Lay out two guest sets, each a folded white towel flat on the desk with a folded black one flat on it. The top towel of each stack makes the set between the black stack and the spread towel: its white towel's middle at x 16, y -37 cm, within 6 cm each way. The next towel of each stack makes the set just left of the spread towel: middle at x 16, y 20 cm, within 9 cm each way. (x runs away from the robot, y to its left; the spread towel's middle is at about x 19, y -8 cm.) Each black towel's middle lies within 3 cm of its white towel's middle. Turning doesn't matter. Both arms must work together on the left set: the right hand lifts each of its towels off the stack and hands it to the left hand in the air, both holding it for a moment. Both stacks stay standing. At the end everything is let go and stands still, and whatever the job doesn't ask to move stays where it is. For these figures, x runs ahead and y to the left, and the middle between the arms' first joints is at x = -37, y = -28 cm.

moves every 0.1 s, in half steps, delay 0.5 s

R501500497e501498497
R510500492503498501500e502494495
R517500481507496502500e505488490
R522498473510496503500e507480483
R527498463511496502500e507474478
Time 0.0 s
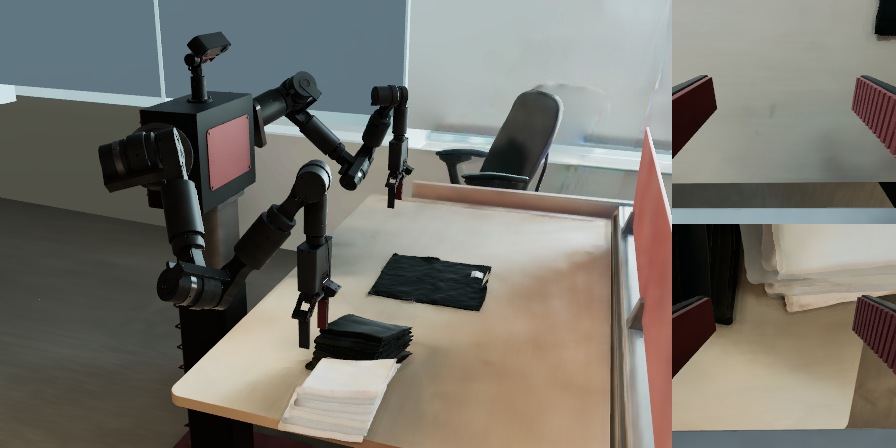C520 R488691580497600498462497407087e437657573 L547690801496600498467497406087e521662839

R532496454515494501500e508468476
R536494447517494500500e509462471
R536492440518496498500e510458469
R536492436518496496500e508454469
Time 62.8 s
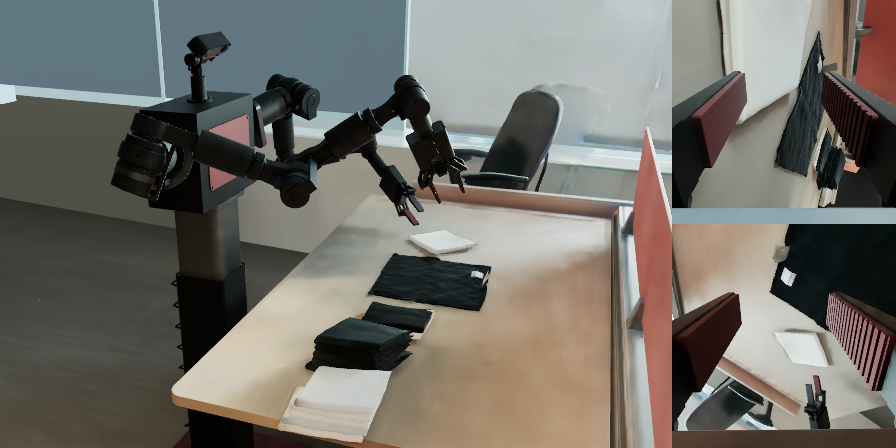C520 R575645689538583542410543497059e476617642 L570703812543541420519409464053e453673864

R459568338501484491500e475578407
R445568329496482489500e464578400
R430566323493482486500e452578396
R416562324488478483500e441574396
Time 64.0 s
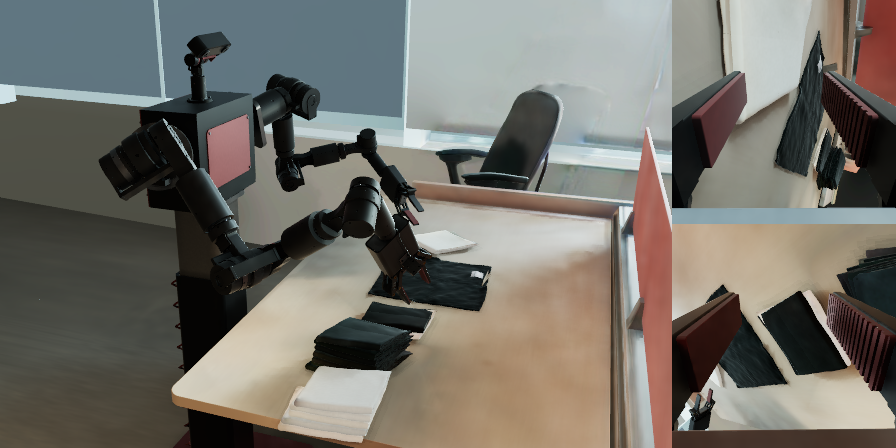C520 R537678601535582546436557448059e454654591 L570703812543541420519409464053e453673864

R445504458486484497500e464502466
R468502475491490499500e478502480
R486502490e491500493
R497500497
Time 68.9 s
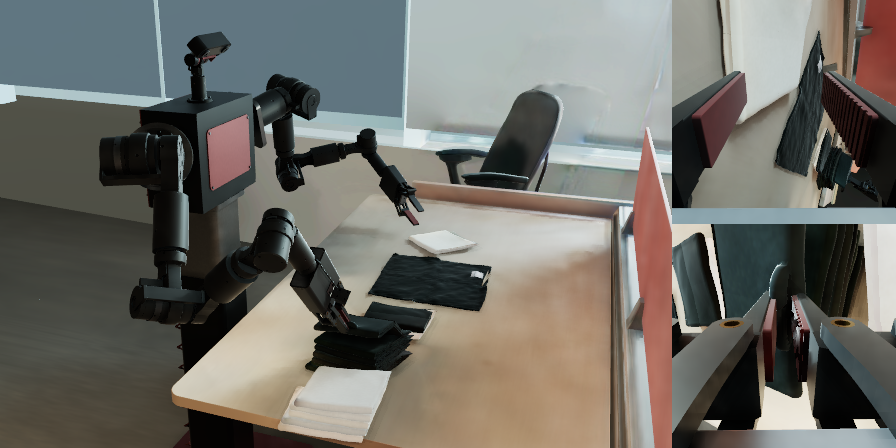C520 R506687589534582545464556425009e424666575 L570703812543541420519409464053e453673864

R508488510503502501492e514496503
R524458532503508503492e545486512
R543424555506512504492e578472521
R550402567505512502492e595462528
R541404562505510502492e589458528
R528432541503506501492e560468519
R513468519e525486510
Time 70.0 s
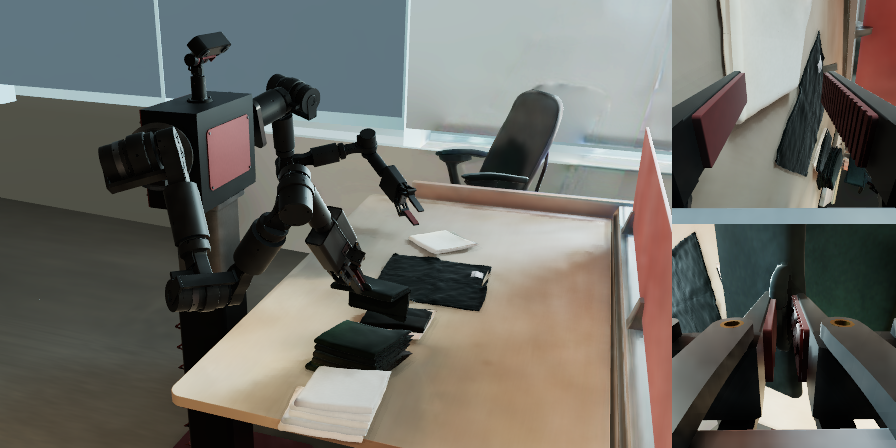C520 R516667603536581546453558434009e442659580 L570703812543541420519409464053e453673864

hold
hold
hold
R508500505504504499492e503502508
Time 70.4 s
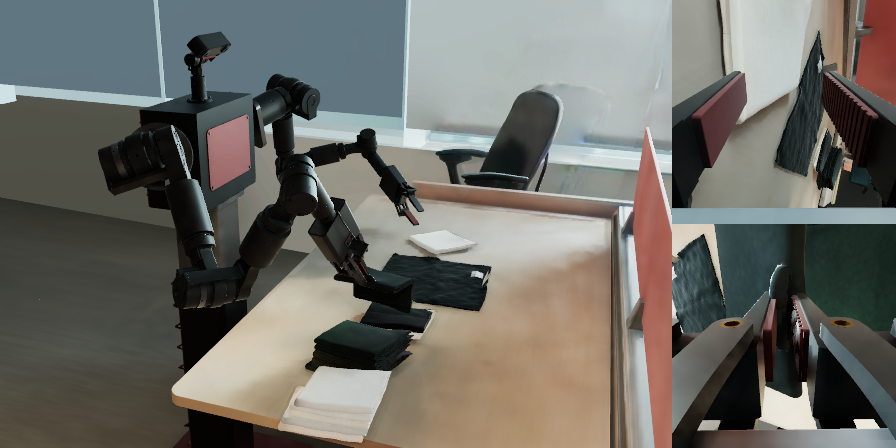C520 R516666604536581546453558434009e445658581 L570703812543541420519409464053e453673864

R538498523511512502492e515502524
R574494548520522508492e536496547
R605490575526532512492e553490570
R628488603529536515492e563484592
R638486631530536519492e569472609
R640482658528536520492e569460622
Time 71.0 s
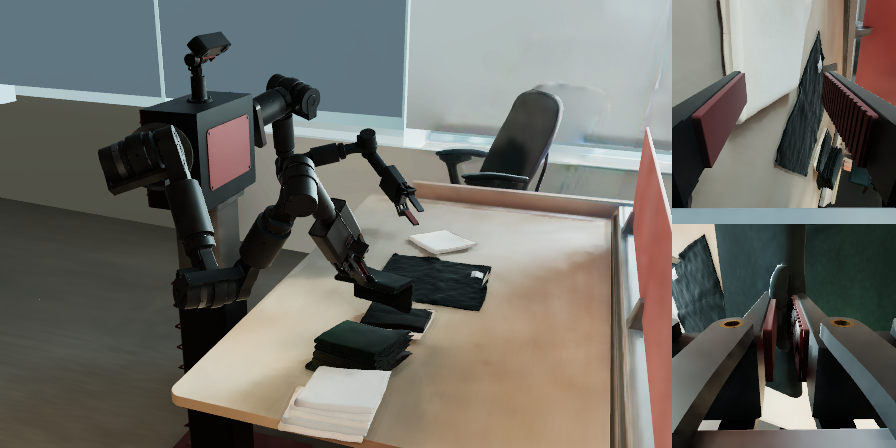C520 R519666606537580547450560438009e447657585 L570703812543541420519409464053e453673864

R630478679522534520492e564448630
R614472693513530519492e556436633
R594464698505526515492e545428631
R573458691502522510492e531426623
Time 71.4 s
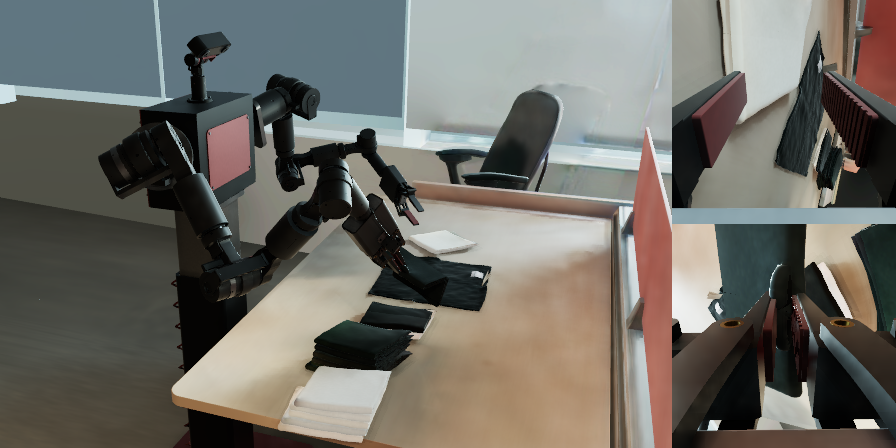C520 R544664624542575552429562468009e458654601 L570703812543541420519409464053e453673864

R551454673497516503492e518430608
R535456645494512500492e508438588
R522462609493508498492e503452567
R511474566495504498492e500472540
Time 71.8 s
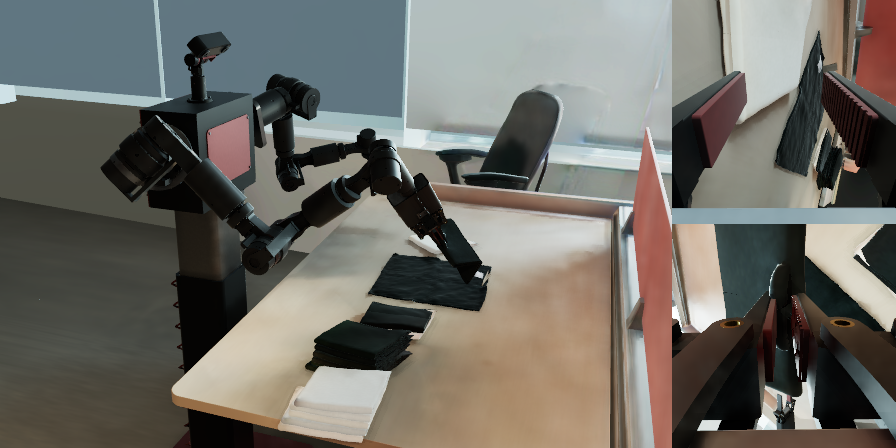C520 R569660661544575549415553495009e468643625 L570703812543541420519409464053e453673864

R503490526e499492515
R500498506
hold
hold
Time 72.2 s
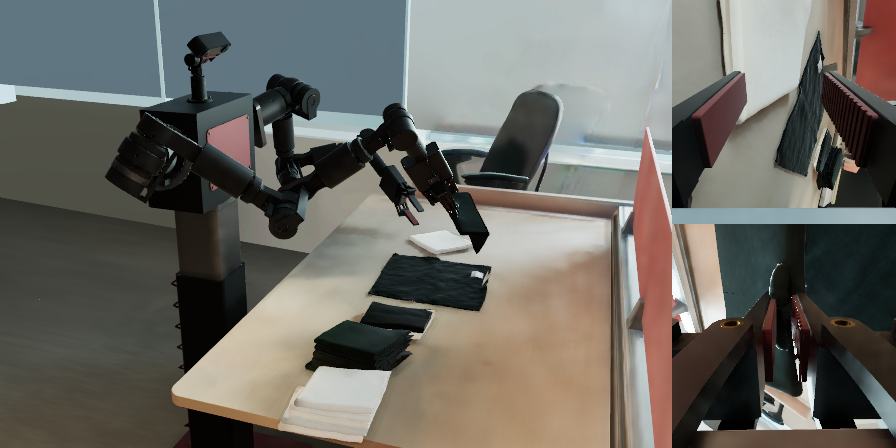C520 R577652690548577543414551503009e472632643 L570703812543541420519409464053e453673864

hold
L504498488e505504496
L508494452499506503500e523514481
L516486403495512504500e550528461
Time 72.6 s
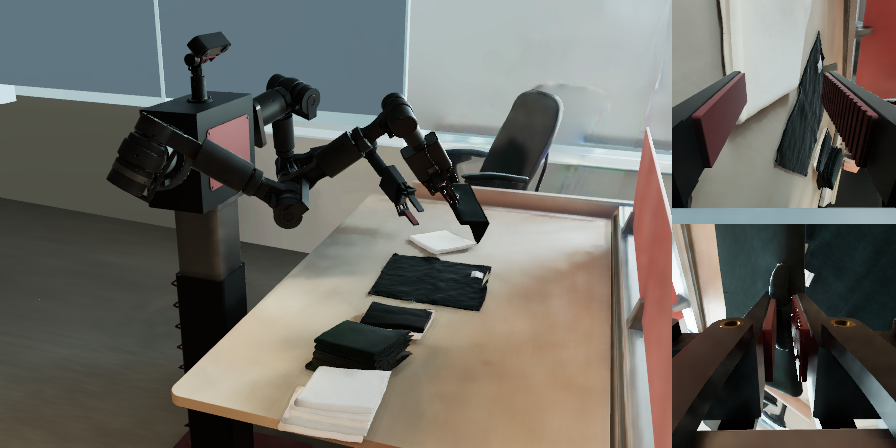C520 R578650694548577542415552503009e472629647 L570703812543541420519409464053e455673864

L524472360491518505500e571536438
L528456329491520503500e592538418
L528434307492522503500e605534401
L527410297496522499500e614524387
L528388299496522495500e619508376
L523370309497518492500e618492373
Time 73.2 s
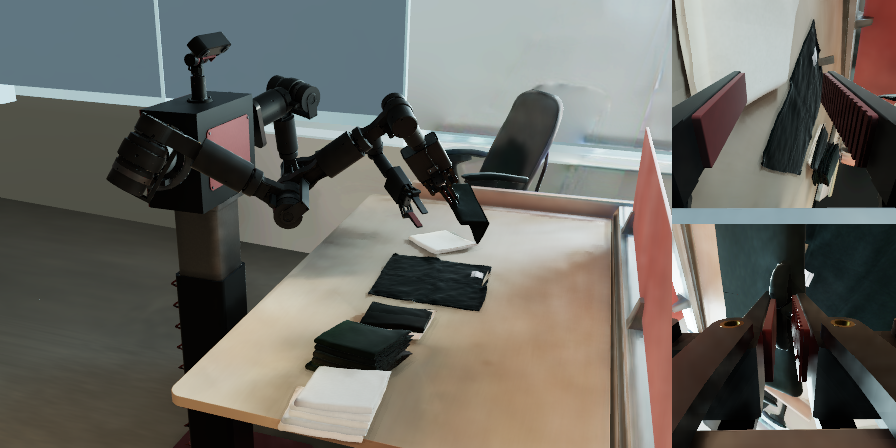C520 R578650694548577542415552504009e472629647 L573701796536540416521409465053e463677857

L517358328499512492500e608478374
L510352350500510489500e597466380
L507356376500506487500e584458391
L503372403498502488500e566456411
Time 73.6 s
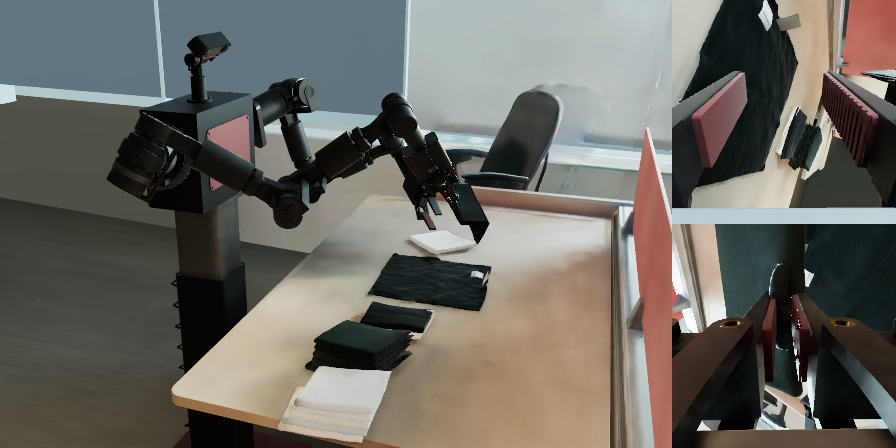C520 R578650694548577542415552504009e472629647 L579685756523538410518408466053e484681836

L499400432498502490500e546464433
L498438460e528476460
L498474484e511490483
L499494496
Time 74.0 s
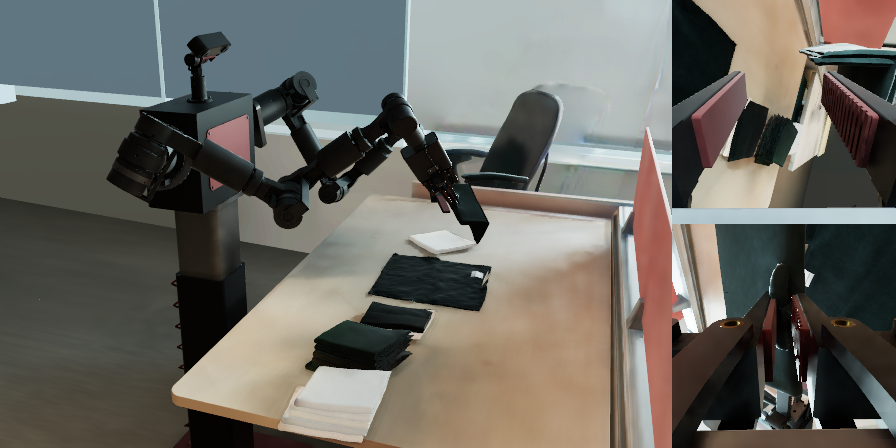C520 R578650694548577542415552504009e472629647 L581657726519537409511407465053e503677814

hold
hold
hold
L506508481e493502492
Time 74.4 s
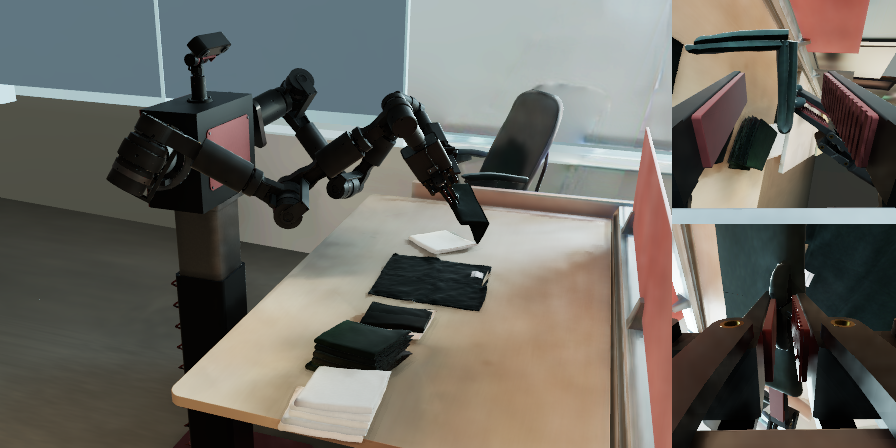C520 R578650694548577542415552504009e472629647 L581642716520535408507406466053e511671803

L514522444e487502475
L512526434e484502472
L503514461e490502484
L498504490
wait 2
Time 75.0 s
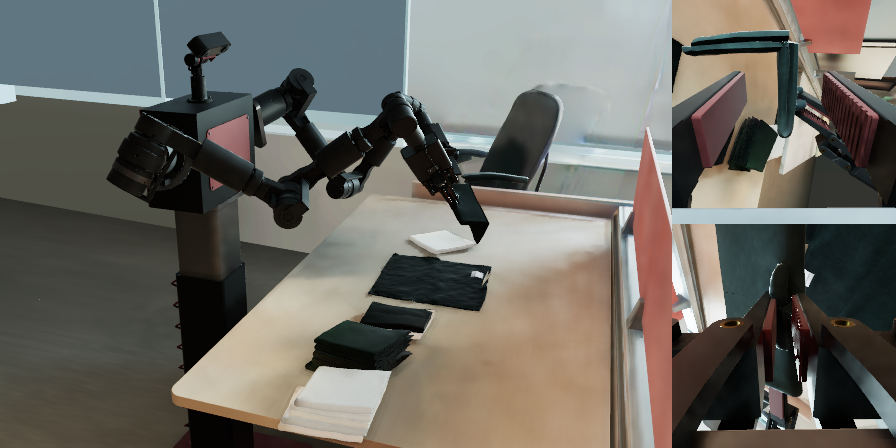C520 R578650694548577542415552504009e472629647 L583645712520535409507407465053e511671802

hold
L500500500500498500460
L500500500500498500460
L500500500500500500460
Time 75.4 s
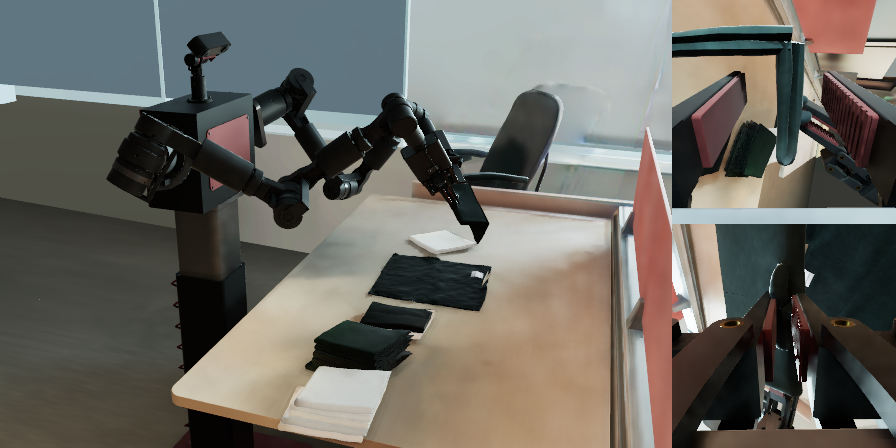C520 R578650694548577542415552504009e472629647 L583647707520536409507407465053e510671799

L502500499500500500477
L500500500500500500489
L500500500500500500489
L501500502500500500489
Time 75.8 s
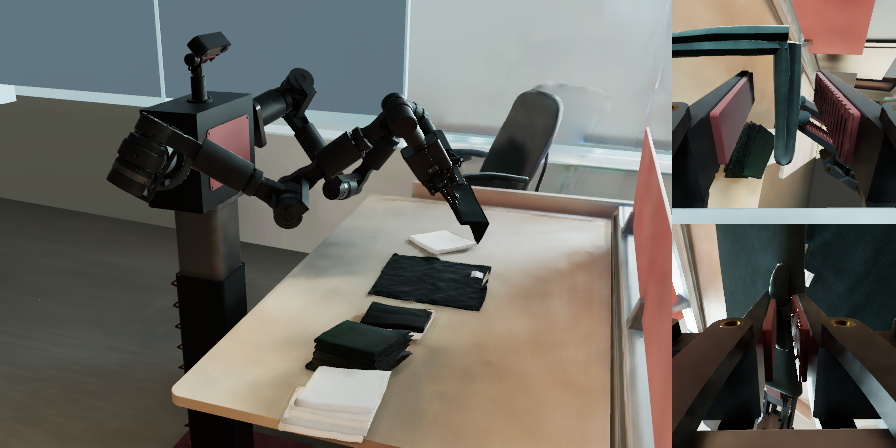C520 R578650694548577542415552504009e472629647 L583646707520535409507406465023e509671799

hold
hold
hold
hold
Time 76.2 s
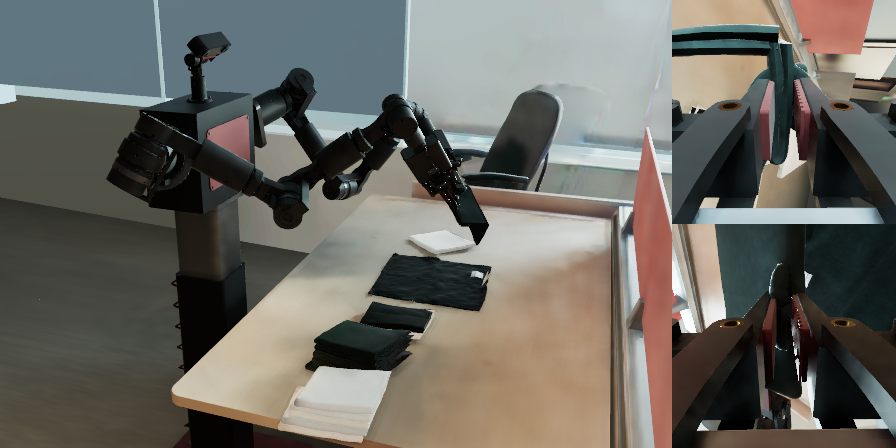C520 R578651694548577542414551503009e472629647 L583646706520535408507406466011e509671799

R500500500500500500514
R500500500500500500508
R500500500500500500506
L502500499500500500491
L502500499500500500491
L500500500500500500491
R499498498500500500512
R497496499500500500512
R494488494500500500525
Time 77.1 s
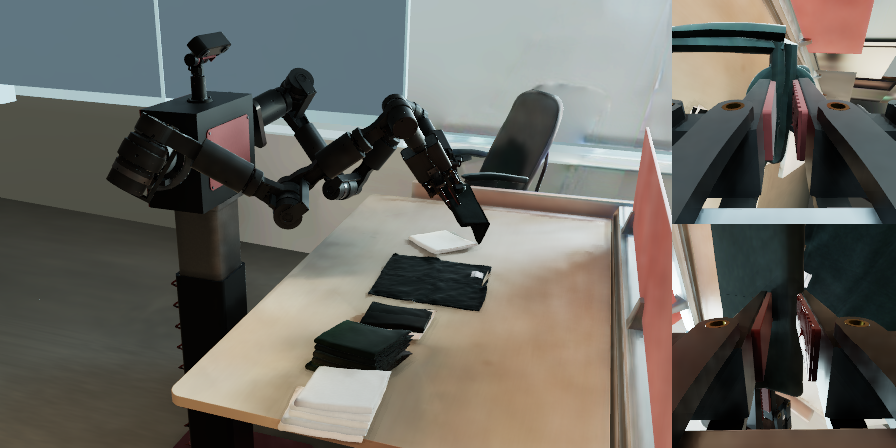C520 R578651694548577542414551503016e472629647 L583646706520535409507406465009e509671799

R488480490500500500519e506504475
R491484493500500500512e506504470
R492486490499500498519
R488482490499500498517
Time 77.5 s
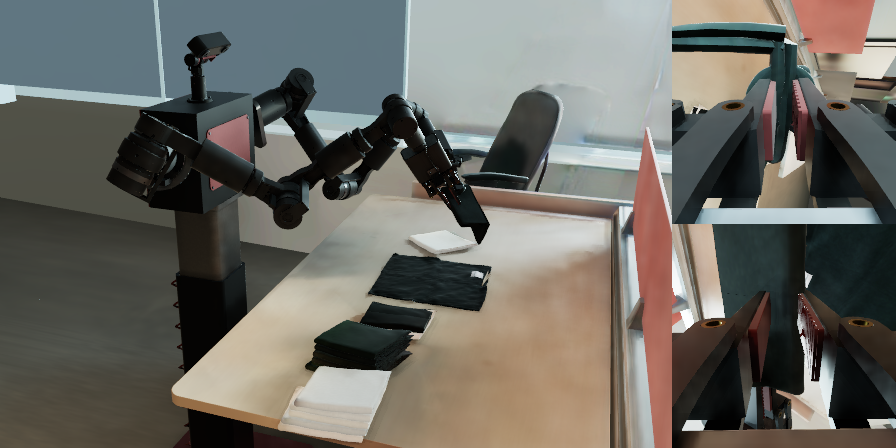C520 R578651693548577541414552504025e472629646 L583646706520535409507406465009e509671799

R490484491500500500513
R497494497
Re502500489
Re502502489
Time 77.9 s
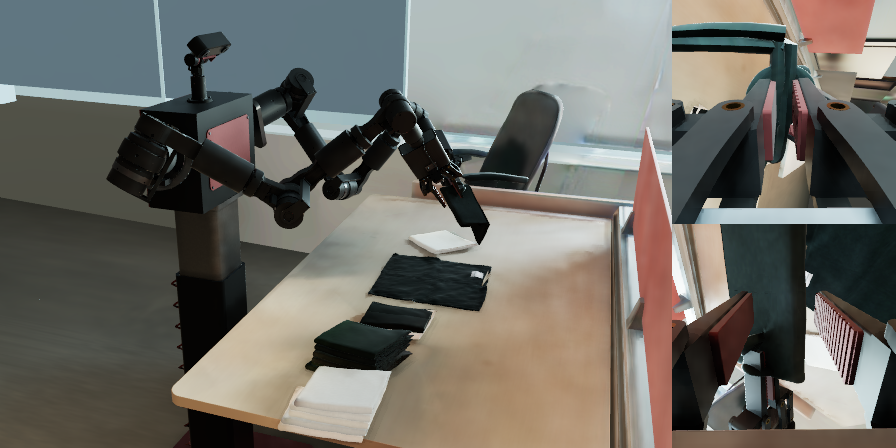C520 R576647692549577541414552504046e473629643 L583646706520535409507406465009e509671799

hold
hold
hold
L505512513501498502491e495506510
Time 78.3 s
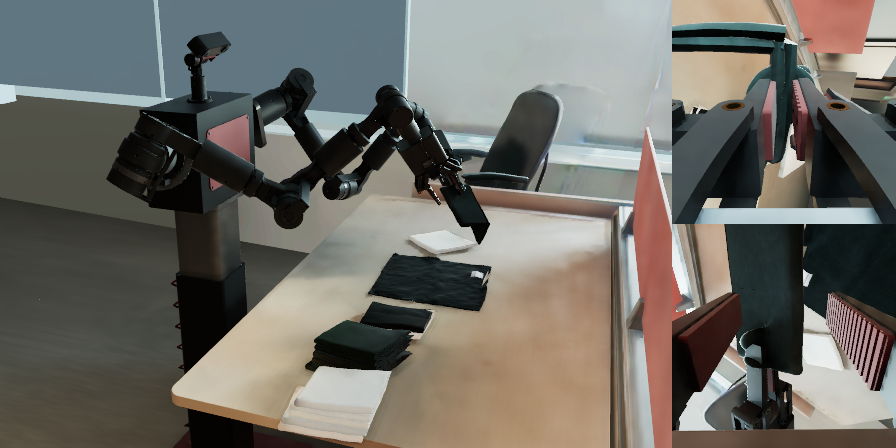C520 R574645691549577541414552504058e473629642 L583646706520535409507406465009e509671799

L519546553500496506491e489516540
L534586607501494508491e480530580
L546614662504488511491e467534616
L545622709504482511491e456532643
L539614743503480509491e441522661
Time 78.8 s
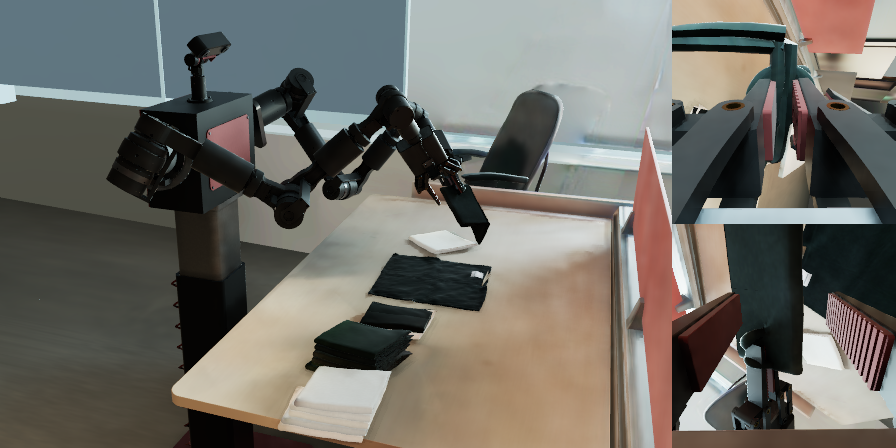C520 R575645690549577541415552504058e473629641 L583648707520536409508407465009e508672802

L528592760505478507491e435504668
L516562762506478500491e431488663
L505530745507478495491e431474646
L499504709507480495491e438466624
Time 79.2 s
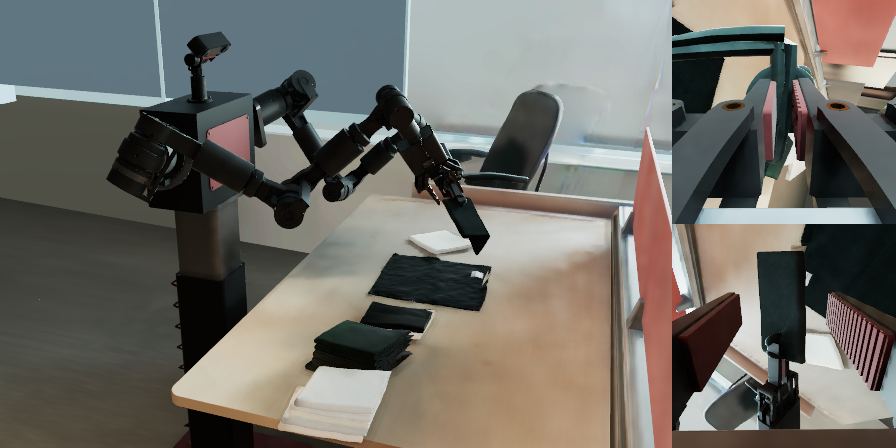C520 R575645691549577541415552504058e473629641 L590668736524538411515408465009e502676821

L495490659506486494491e453466593
L498490594505492496491e473476556
L499496539e491488522
L499498509
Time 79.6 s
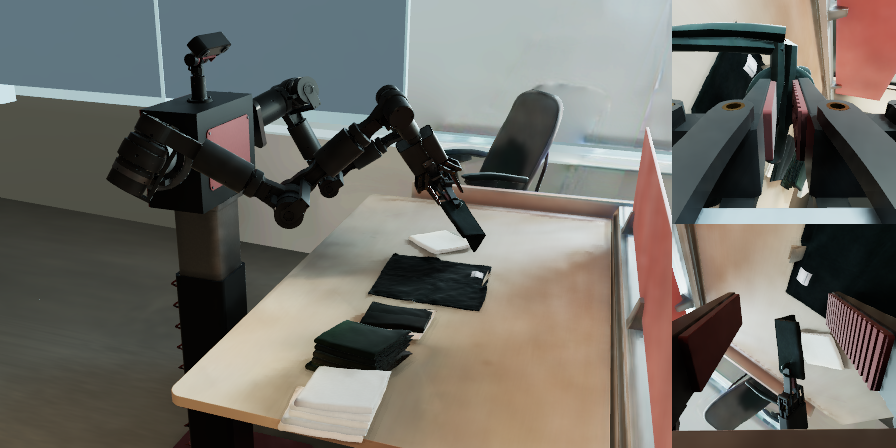C520 R574645691549577541415552504058e473629641 L594681787536541416521409465009e490676850

hold
hold
hold
L497510497
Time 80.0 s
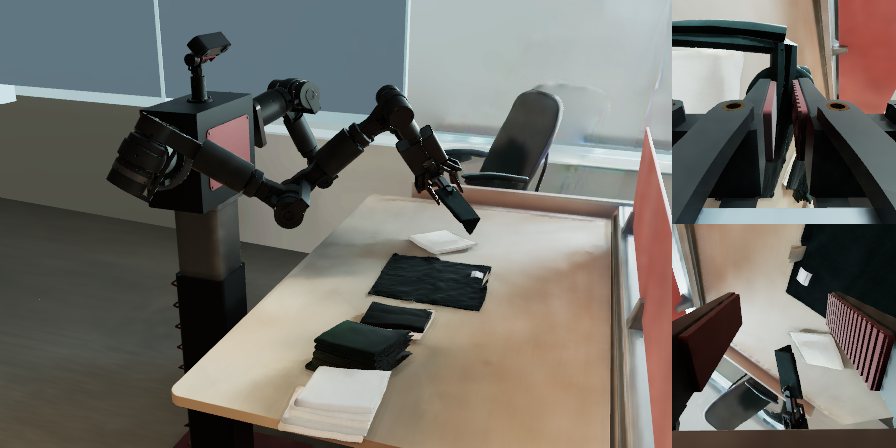C520 R574645691549577541415552504058e473629641 L593680810543542420520409463009e483672865

L492522495
L490528495
L490528495
L490528495
L492524495
L487520492e476502504
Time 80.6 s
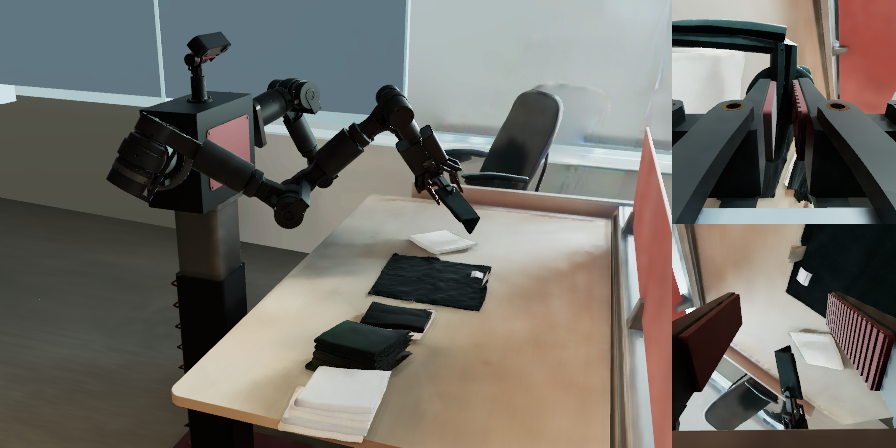C520 R574645691549577541415552504058e473629641 L593680809543542420519409463009e482672865

L481516490e472502504
L477518489
L477518489
L476518487
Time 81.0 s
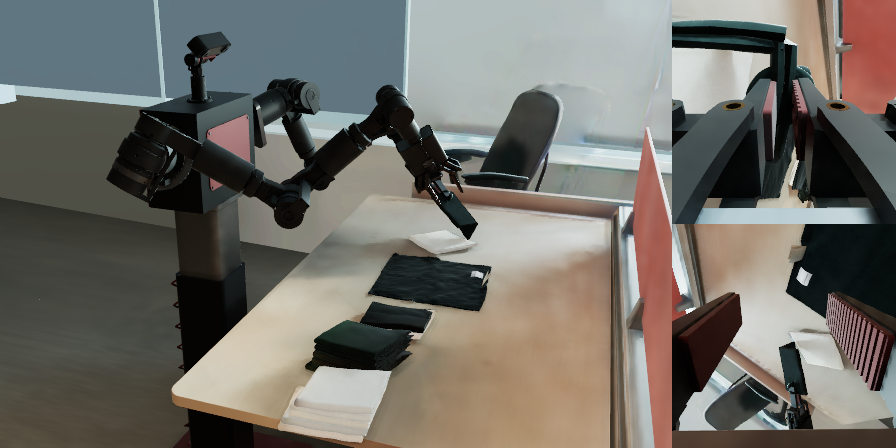C520 R574645691549577541415552504058e473629641 L591685808543542420519409463009e478673863

L476518487
L484514491
L487516494
L487522492
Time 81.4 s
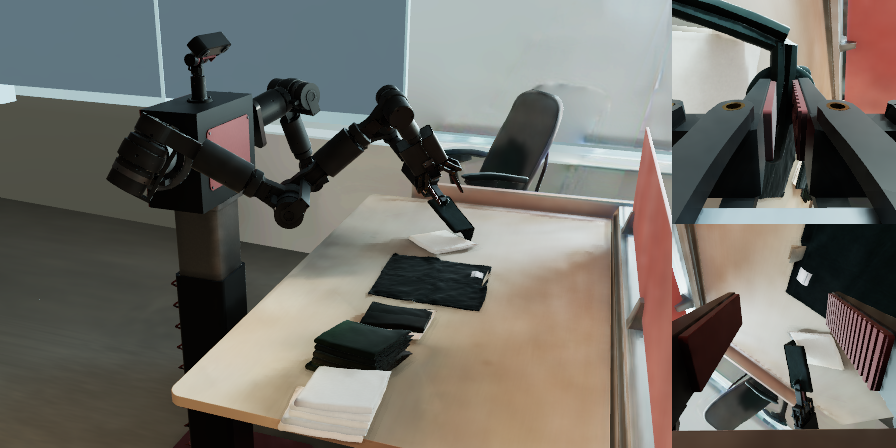C520 R574645691549577541415552504058e473629641 L588689806543542420520409463009e474674862

L484526491
L485524493
L485524493
L484526491
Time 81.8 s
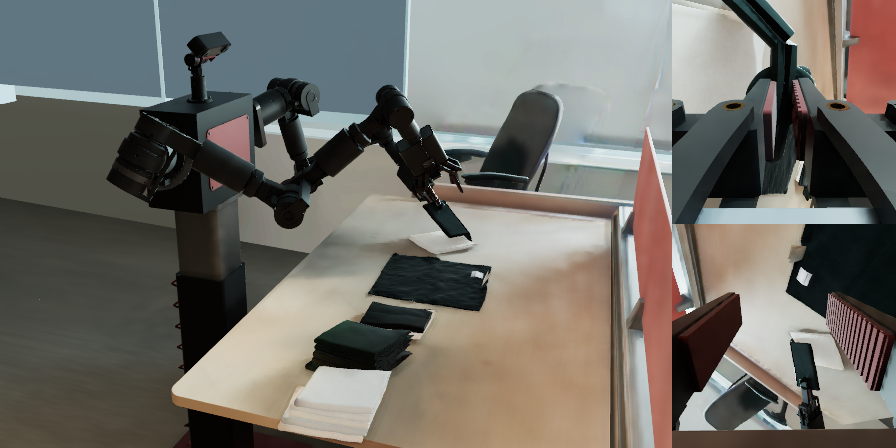C520 R574645691549577541415552504058e473629641 L584692804543542420519409463009e469676860

L489520493
L492520496
L494524496
L492530496
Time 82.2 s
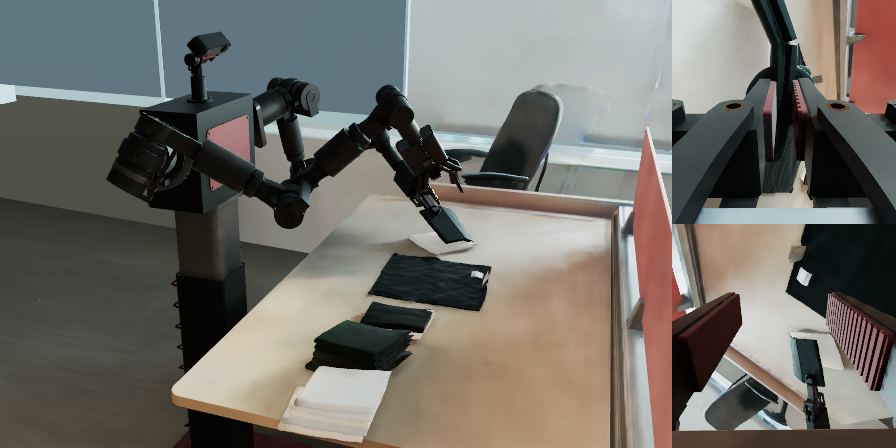C520 R574645691549577541415552504058e473629641 L581697803543542420519409463009e466677858

L492530496
L492530496
L494528496
L495522498
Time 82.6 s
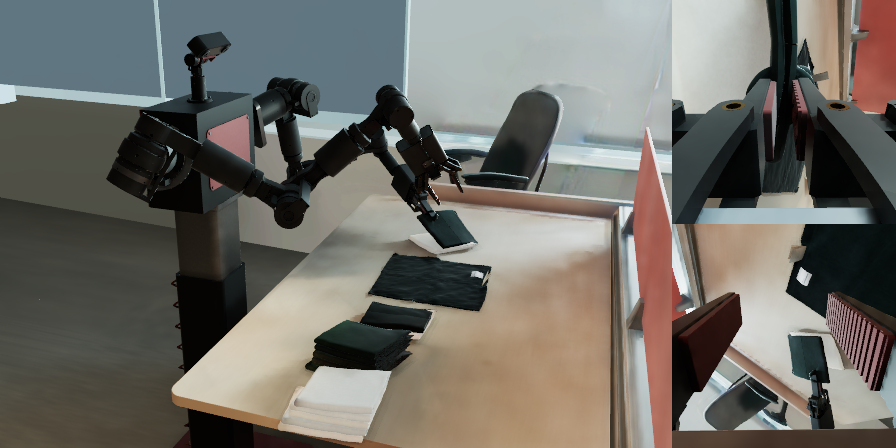C520 R574645691549577541415552504058e473629641 L579701802543542420519409463009e463678856

L499510496500500500514
L502500495500500500510
L502498495500500500520
L502498495500500500513e499496509
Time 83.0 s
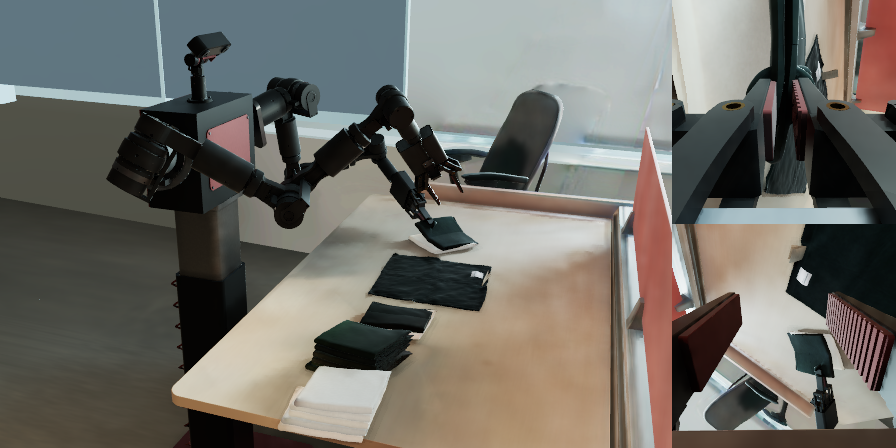C520 R574645691549577541415552504058e473629641 L578707801543542420519409463009e462679855

L496498508500500500509e494494513
L488500521
L486500526
L487500528
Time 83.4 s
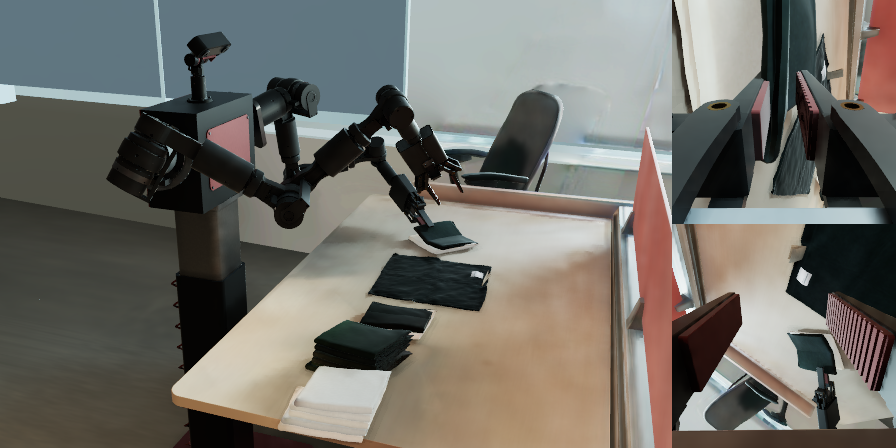C520 R574645691549577541415552504058e473629641 L578708801543542420520409463021e461679854

L488500526
L488500521
L490494519500500500511
L490486520500500500511
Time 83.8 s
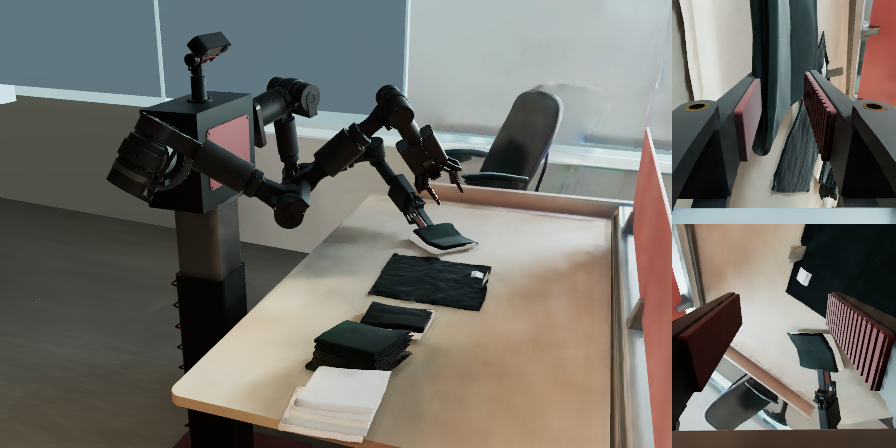C520 R574645691549577541415552504058e473629641 L576708802543542420520409463029e459678856

L488482521500500500508e487484528
L492486518e487484528
L495482515500500500517
L495476510500500500517
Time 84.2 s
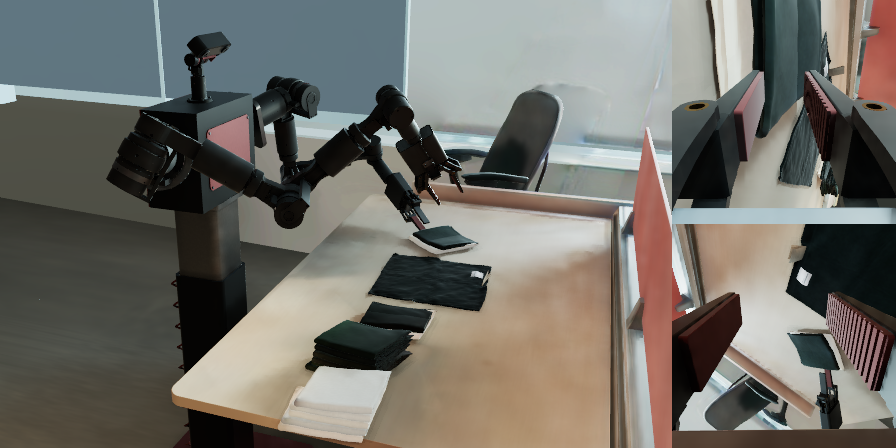C520 R574645691549577541415552504058e473629641 L573708807543542420520409463031e457677858

L496472508500500500512
L496476506
L499486503
hold
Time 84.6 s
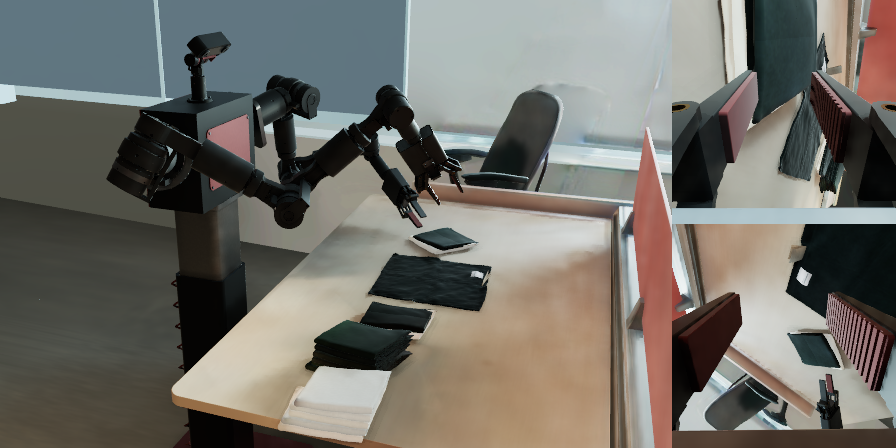C520 R574645691549577541415552504058e473629641 L572705811543542420520409463042e456675862

hold
hold
hold
hold
